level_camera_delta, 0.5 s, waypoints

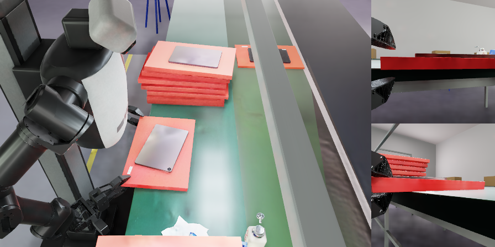R -234 1003 737, 71 0 70, 0 100 0, 21. L -214 1003 1103, 89 4 -46, -3 100 2, 47. Camera 1013, 0 68 73, 100 0 0

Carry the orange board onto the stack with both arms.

R500500500500500500479 L514499492498500497501
